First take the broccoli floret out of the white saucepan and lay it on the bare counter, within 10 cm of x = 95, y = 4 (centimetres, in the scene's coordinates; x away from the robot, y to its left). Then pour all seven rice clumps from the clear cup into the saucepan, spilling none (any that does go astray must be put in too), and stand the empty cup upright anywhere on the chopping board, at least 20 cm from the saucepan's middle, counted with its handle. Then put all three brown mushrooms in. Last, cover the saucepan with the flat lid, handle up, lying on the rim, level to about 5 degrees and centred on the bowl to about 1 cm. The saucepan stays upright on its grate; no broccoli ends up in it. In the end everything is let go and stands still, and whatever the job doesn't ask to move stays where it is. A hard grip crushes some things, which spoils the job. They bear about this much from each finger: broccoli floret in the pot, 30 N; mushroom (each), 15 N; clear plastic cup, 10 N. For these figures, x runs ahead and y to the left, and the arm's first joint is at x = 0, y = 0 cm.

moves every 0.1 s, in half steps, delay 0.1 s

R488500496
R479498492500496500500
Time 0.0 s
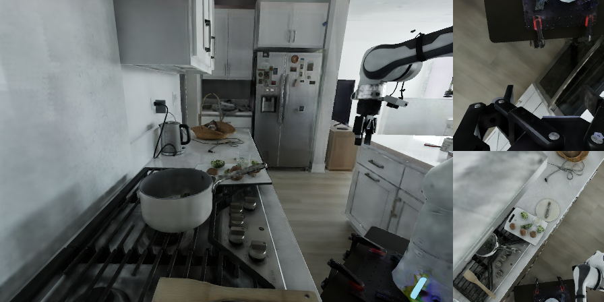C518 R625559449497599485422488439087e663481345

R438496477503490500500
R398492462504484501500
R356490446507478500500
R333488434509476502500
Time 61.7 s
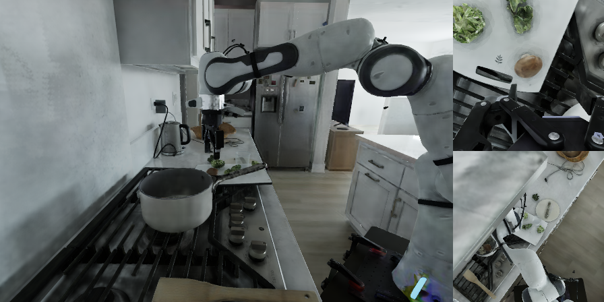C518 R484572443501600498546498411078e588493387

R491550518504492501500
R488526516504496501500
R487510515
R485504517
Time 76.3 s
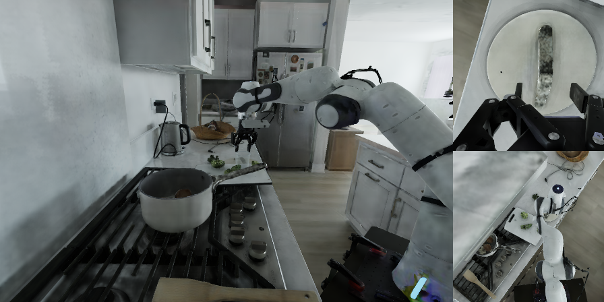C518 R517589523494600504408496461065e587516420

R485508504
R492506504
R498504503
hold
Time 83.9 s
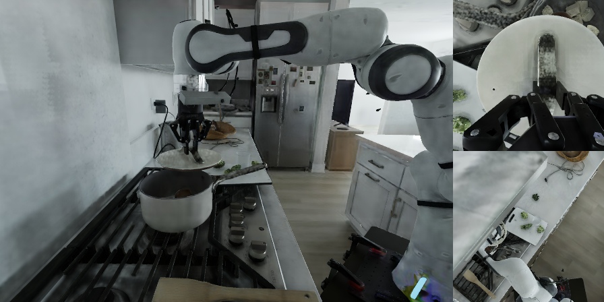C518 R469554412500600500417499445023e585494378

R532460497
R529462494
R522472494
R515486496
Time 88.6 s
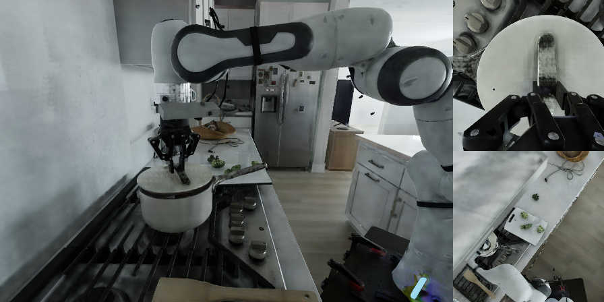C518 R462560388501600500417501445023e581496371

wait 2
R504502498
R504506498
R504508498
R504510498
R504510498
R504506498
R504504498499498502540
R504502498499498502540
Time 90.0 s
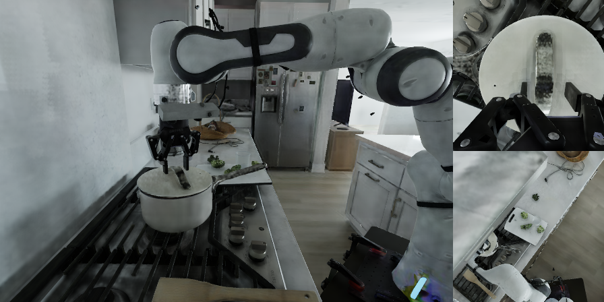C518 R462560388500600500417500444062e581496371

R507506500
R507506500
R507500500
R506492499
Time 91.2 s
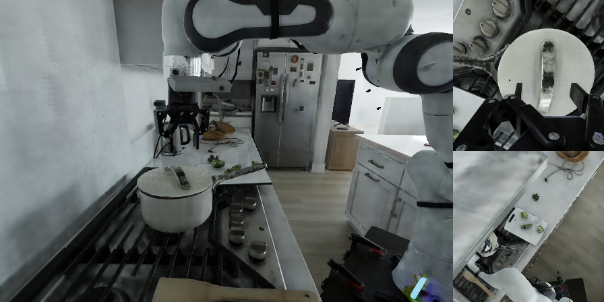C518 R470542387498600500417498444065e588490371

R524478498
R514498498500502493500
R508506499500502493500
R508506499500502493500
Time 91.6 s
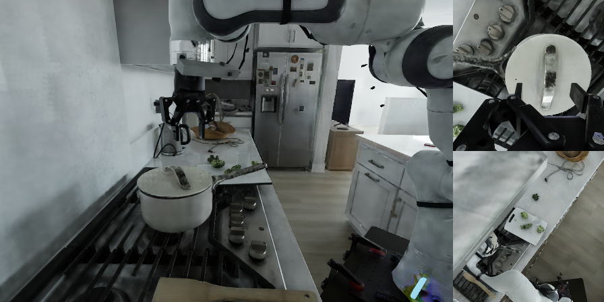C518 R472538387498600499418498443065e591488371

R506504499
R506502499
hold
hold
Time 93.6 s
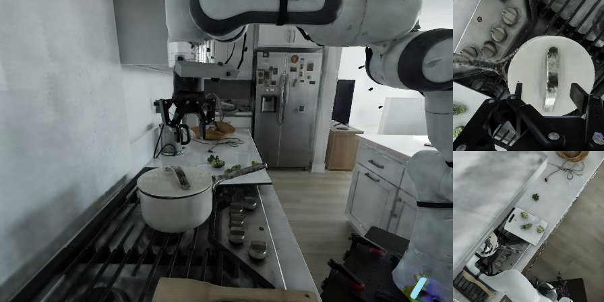C518 R473539387501600500417501444065e589490371

hold
hold
hold
hold
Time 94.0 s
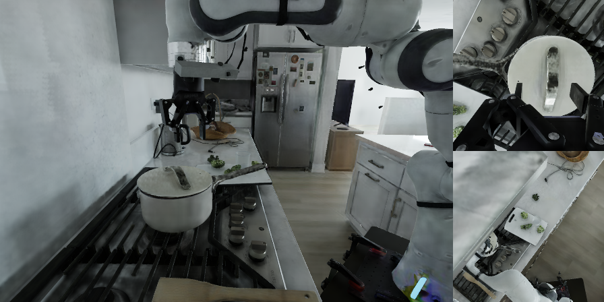C518 R473539387501600500417501444065e589490371

done
